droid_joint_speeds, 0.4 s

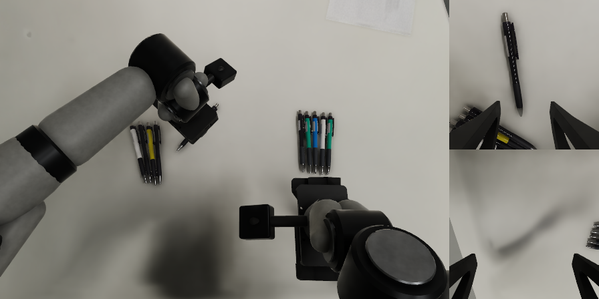R joints -53 73 -75 -142 -7 59 -57, 296 -182 145, -2 -1 -100, 100 -1 -2, 89. L joints -48 4 -51 -65 39 75 -7, 507 9 73, 11 -9 -99, -70 -72 -1, 47. Camera 247 -53 651, 34 0 -94, 1 -100 0

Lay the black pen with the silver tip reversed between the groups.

[0.00, 0.00, 0.00, 0.00, 0.00, 0.00, 0.00, 0.01, 0.22, -0.16, 0.20, 0.37, -0.18, -0.34, 0.12, 0.69]
